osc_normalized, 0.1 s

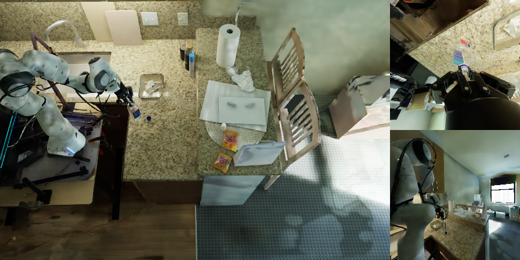R 365 178 248, 37 -21 -91, 48 88 0, 22. Camera 691 -721 1641, 3 45 -89, 100 -5 1

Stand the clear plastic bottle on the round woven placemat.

[0.000, 0.000, 0.000, 0.000, 0.000, 0.000, 1.00]
